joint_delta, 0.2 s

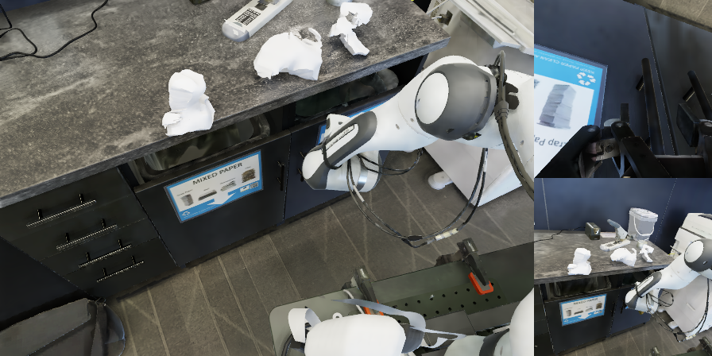R joints -10 84 16 -88 -2 192 -43, 637 88 -302, 35 22 -91, -54 84 -1, 49. Camera 25 351 685, 51 -10 -85, -19 -98 0

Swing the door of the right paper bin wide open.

R497539518561489475493501
